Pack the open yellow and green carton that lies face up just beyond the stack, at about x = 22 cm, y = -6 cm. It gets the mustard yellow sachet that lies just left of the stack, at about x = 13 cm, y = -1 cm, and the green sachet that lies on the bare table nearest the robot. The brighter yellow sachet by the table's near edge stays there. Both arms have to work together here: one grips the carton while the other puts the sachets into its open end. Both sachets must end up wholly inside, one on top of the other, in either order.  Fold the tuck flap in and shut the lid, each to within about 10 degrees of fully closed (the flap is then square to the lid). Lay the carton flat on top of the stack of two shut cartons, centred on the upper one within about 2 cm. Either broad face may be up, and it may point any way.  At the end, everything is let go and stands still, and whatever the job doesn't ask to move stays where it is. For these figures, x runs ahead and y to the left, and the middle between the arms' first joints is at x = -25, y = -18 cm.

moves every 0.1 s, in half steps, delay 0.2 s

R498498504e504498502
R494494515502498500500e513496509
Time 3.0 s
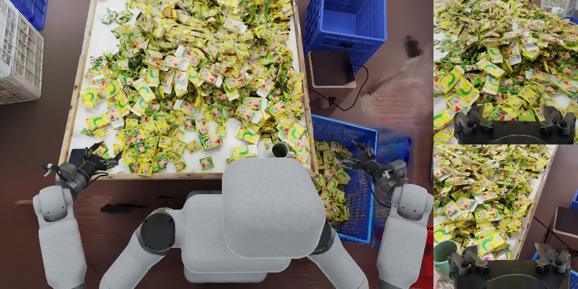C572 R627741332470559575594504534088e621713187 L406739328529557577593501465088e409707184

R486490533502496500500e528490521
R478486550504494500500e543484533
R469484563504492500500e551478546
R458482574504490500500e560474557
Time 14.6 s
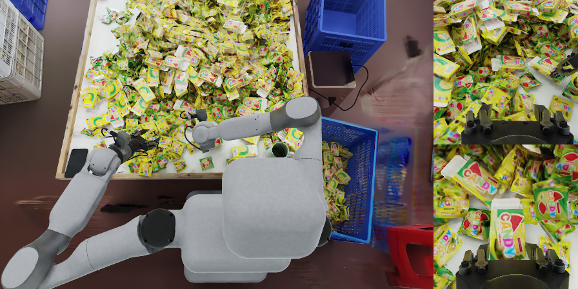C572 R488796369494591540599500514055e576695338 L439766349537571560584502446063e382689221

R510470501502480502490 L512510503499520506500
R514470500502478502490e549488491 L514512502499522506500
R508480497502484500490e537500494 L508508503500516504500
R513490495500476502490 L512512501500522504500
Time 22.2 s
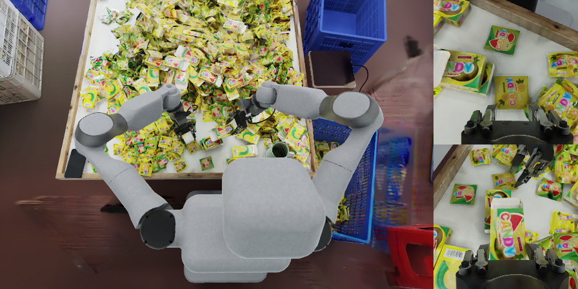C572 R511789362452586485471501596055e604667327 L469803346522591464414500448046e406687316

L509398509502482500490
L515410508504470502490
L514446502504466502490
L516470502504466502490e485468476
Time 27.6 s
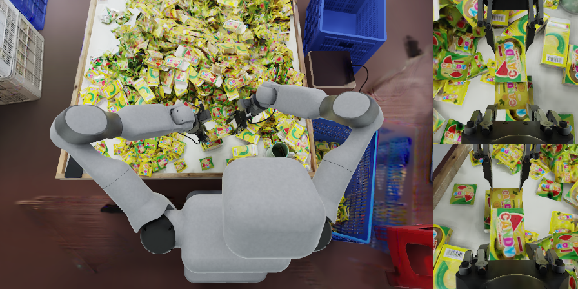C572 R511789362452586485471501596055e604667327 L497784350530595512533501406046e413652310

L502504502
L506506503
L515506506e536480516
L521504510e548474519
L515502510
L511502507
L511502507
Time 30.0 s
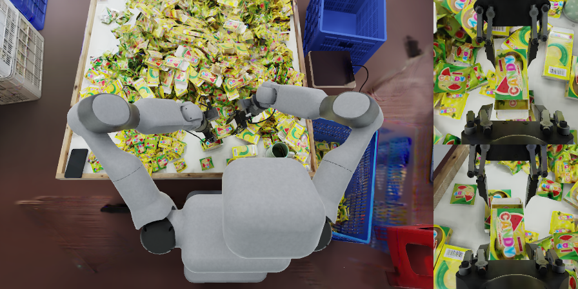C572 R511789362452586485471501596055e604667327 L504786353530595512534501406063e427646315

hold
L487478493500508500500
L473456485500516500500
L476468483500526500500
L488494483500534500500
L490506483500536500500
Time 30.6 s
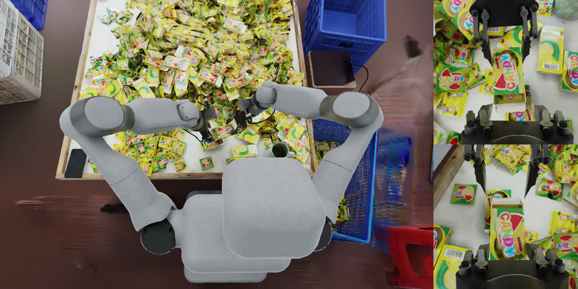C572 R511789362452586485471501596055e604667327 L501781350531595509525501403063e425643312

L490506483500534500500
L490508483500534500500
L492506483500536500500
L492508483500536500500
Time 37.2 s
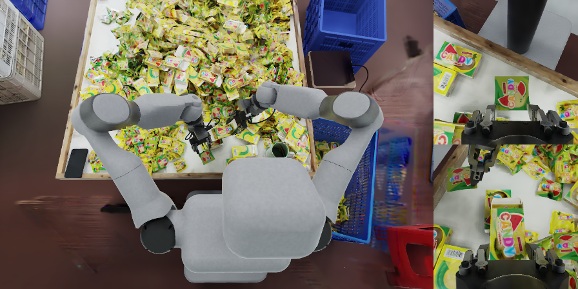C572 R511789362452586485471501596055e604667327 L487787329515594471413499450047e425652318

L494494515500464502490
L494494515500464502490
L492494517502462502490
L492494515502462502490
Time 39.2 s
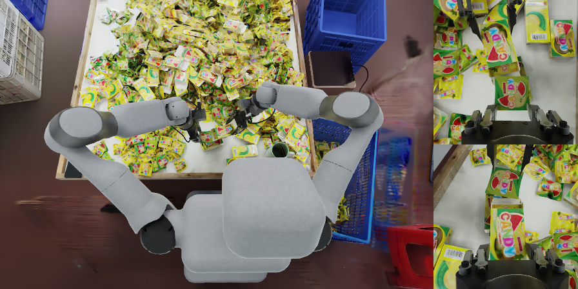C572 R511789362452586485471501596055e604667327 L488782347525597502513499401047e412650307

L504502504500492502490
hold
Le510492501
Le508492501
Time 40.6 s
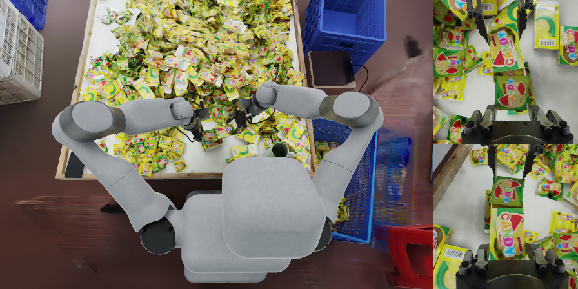C572 R511789362452586485471501596055e604667327 L493784349526597504520499402047e419647311

L503502510
L503500512
L506500505500490500490e518490504
L510500497500482500490e518486502
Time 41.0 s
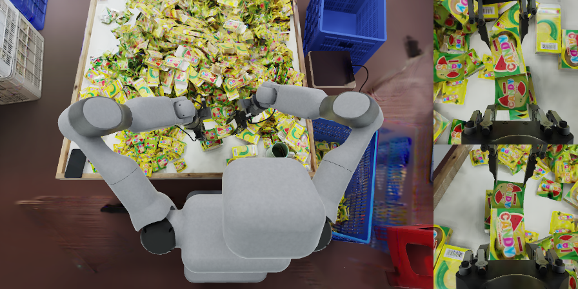C572 R511789362452586485471501596055e604667327 L493784350525597504520499402047e424644312

L505500494502488502490
L505500494500492500490
L507500495500492500490
L511500495500490500490e524486503
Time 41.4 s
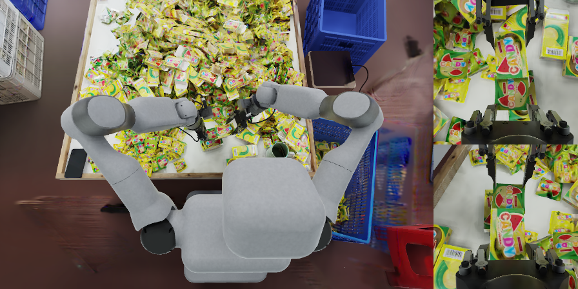C572 R512789363452586485471501596055e604667327 L495784351524597507529500404047e427642313

L513502495502492500490e532482504
L504502496
hold
hold
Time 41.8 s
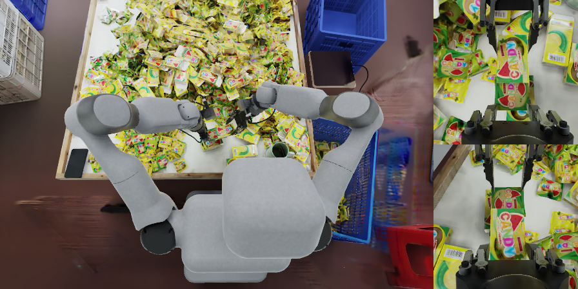C572 R511789362452586485471501596055e604667327 L497784351524597509535500406047e429641313

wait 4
L504498500
L508498501498498500490
L515498506
L521500510e531494511
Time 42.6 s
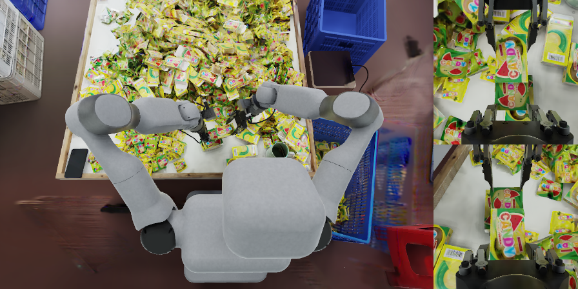C572 R511789362452586485471501596055e604667327 L497784350524597509535500406047e430640313

L521502508e533494512
L513502507
L511500507
L511500507
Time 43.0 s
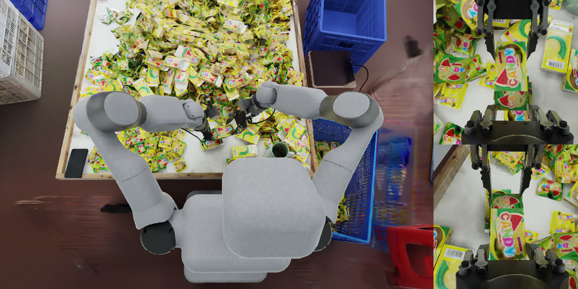C572 R512789362452586485471501596055e604667327 L500784351524597508535500406047e435640315

L511500505
L511502505
L511502505
L508500505
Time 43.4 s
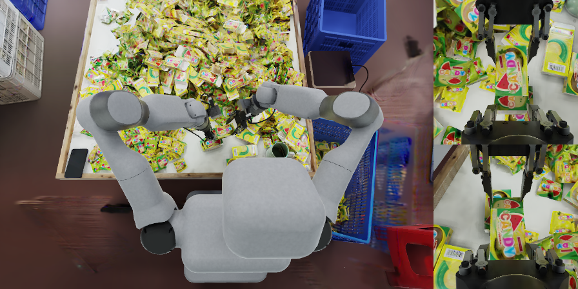C572 R512789362452586485471501596055e604667327 L503784352524597509535500406047e436640316

L504500502
hold
hold
hold
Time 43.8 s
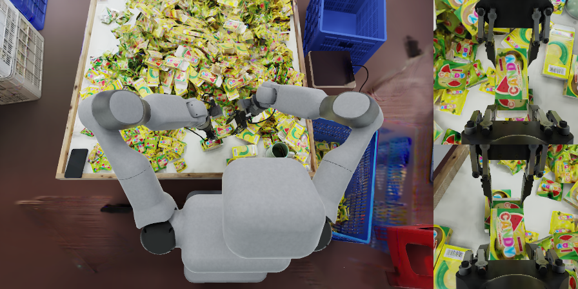C572 R511789362452586485471501596055e604667327 L503784353524597509535500406047e437640316

L502500502500500500514
L502500502500500500511
L502500500500500500510
hold
hold
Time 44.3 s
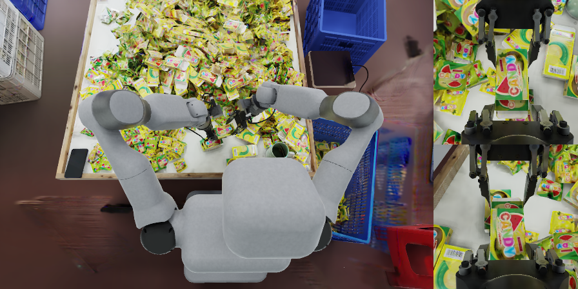C572 R511789362452586485471501596055e604667327 L504784353524597509535500406056e437640316

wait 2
L492492497500502500500
L487486494502504500500
L480484496504504500500
L483486494
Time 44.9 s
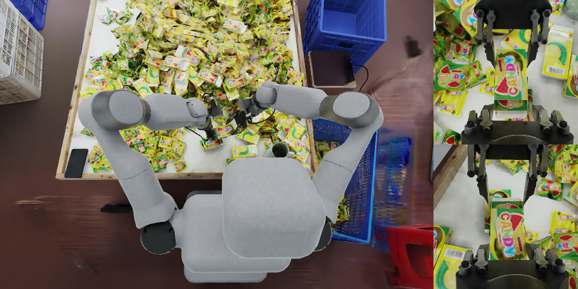C572 R511789362452586485471501596055e604667327 L503784352524597509534500406057e436640316

L485490494502504500500
R500500500498500504490 L490492497506516505500
R498500500495500510490 L496494498509526509500
R500502500494500513490 L500494500511532511500
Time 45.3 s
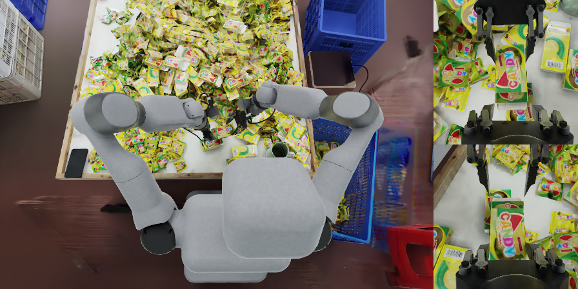C572 R511789362451586484471501596055e605668327 L500781351523597510529503404057e435637313

R500502500494500515490 L498494498511534511500
R500502500494500515490 L498492498511534511500
R500502502494500513490 L498492498509532511500e500496496
R500502502494500513490 L498494498507532511500e492502499
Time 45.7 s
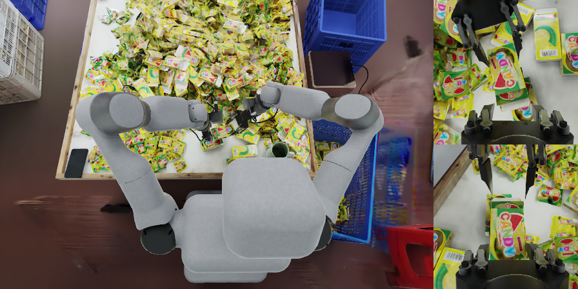C572 R511789362444580481471502596055e607672326 L499781351518597513508512401057e439635312

R500502502494500513490 L502494498505532509500
R502502500494502513490 L502494496505534509500
R500500500494502513490 L500492500507536509500e498498498
R500502500494500515490 L498492500505534509500e488502499
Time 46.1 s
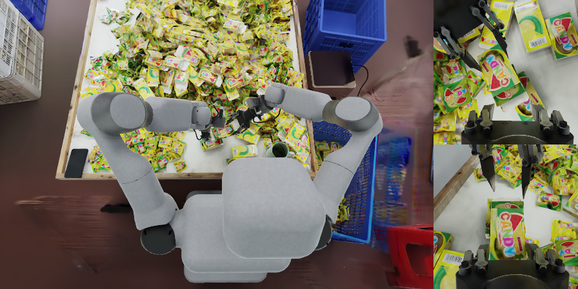C572 R511789362435573478470503595055e610678326 L498780350514598514480517404057e440634312

R500502502494500515490 L502492498503534506500
R502504502494500513490 L504492498501534506500
R500502502494500513490 L500492502503534508500
R500502502494500513490 L497492506503534508500e488506503
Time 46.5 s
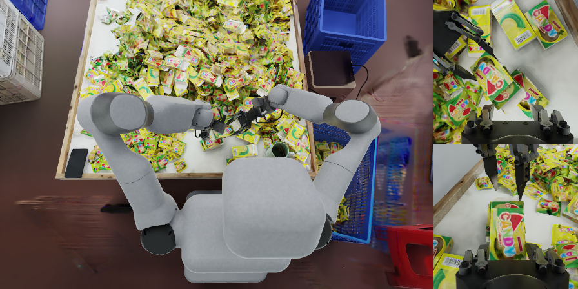C572 R511789362429566475470503595055e611682326 L498779349512598514458518411057e440633311

R502502502494500513490 L498492504501534508500e477512504
R502502502494502513490 L506492503500534504500
R502502502496502514490 L506492503497536506500
R502502502496500514490 L500492504497534506500
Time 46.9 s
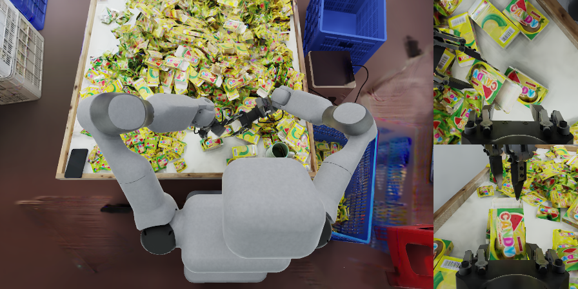C572 R510789362423558473469504595055e612688326 L496777349510599512436516425057e440633312

R500502502494500513490 L499490508499534506500e483512504
R500504502497500508490 L496494504500534500500e461520504
L502498500499534492500
L494500497501534492500
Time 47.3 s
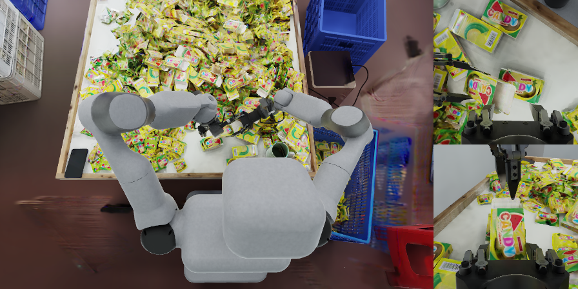C572 R511789362418550471470505595055e613693326 L495776350508599508418512444057e440634312

L490502499501534492500
Re504510496 L492502497500518496500e472512497
Re504510496 L494502501e484510500
hold
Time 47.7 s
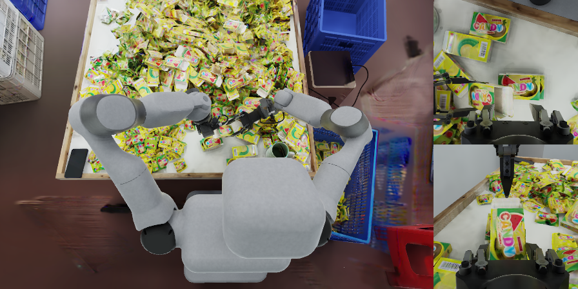C572 R510789362418550471469504595055e613694326 L494776350516599506408517465057e434636311

hold
hold
hold
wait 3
L504506500498500502463
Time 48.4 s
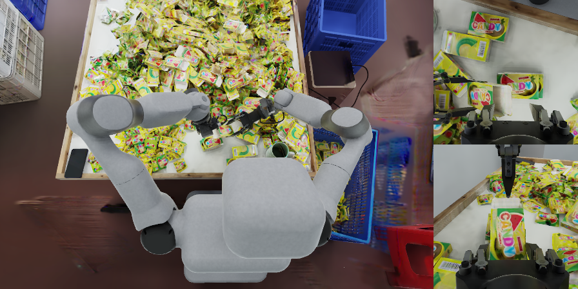C572 R511789362418549471469504595055e613695325 L494776350516599506408517465057e432637312

L508512501498500502463
L510512501498500502473
L506508503498500502492
L504506502
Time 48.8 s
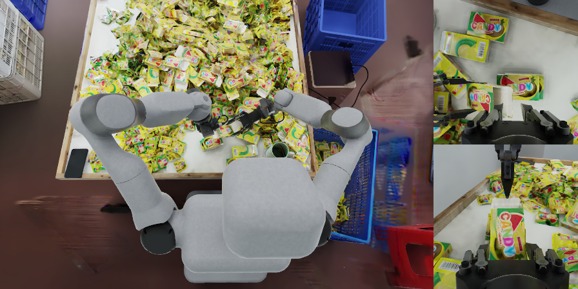C572 R511789362418549471469504595055e613695325 L495777350515599505407515465025e434638313

L506506503
L508508501498500502500e499514512
L508508503e499516512
L508508505
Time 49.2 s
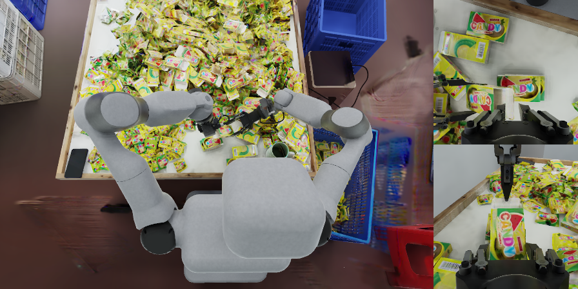C572 R511789362418549471469504595055e613695325 L495779350513599504407514465020e435639314

L504504504
hold
hold
hold
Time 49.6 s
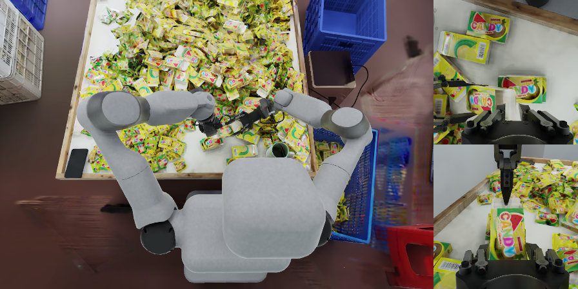C572 R511789362418549471469504595055e613695325 L496780350513599503407513465020e435641316

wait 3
L500500500500500500495
L500500500500500500495
L500500500500500500495
L500500500500500500495
L500500500500500500495
L500500500500500500495
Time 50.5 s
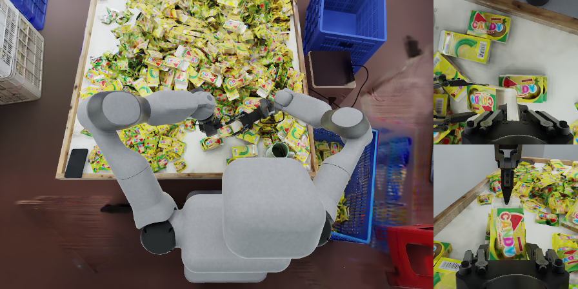C572 R511789362418549471469504595055e613695325 L496780350513599503407513465015e435641316

L500500500500500500495
L500500500500500500495
L500500500500500500495
L500500500500500500495
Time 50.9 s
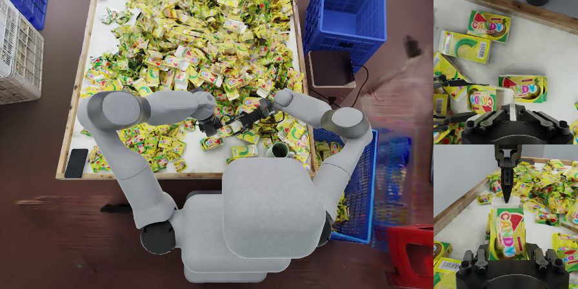C572 R511789362418549471469504595055e613695325 L496780350513599503407514465006e435641316

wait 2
L498504500500500500508
L496510500
L494514499
L494514499500498498500
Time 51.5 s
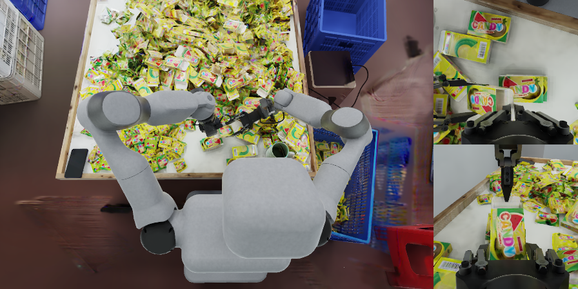C572 R511789362418550471469504595055e613695325 L496780351513599503407514465005e435641316

L498512500e485516504
L500512500
L504508500
L506506501
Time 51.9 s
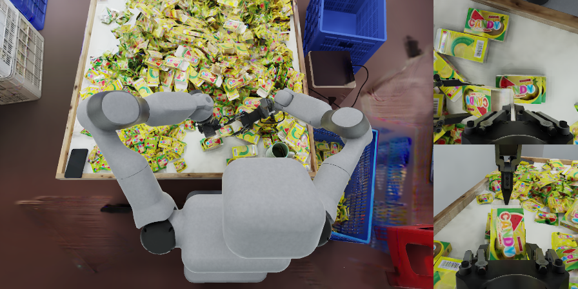C572 R511789362418550472470504595055e613695325 L495783350514599503408514465005e434643317

L508506503502500496500
L508506503
L504502500
hold
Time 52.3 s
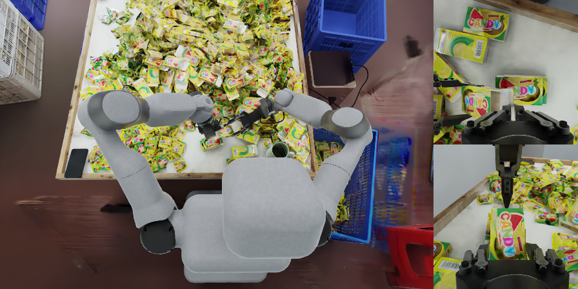C572 R511789362418549471469504595055e613695325 L496785350515599504408515465003e433644318

hold
hold
L502500500500500498514
L502500500500500500508
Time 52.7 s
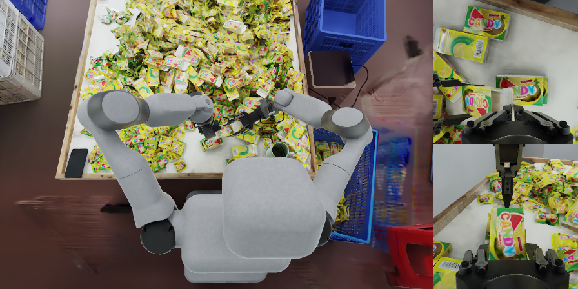C572 R511789362418549471469504595055e613695325 L496785350515599504408515464003e433645318

hold
hold
hold
hold
